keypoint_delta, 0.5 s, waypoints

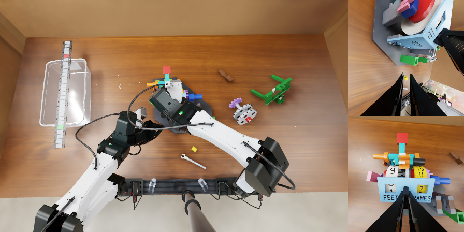R -7 738 294, -6 81 59, 100 1 9, 10. L -61 780 197, 67 63 39, 61 -77 19, 14. Camera 894, -1 95 30, 100 1 0

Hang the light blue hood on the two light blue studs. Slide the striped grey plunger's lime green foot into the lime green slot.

R500500498471502495531502501 L500500500503497501497504499
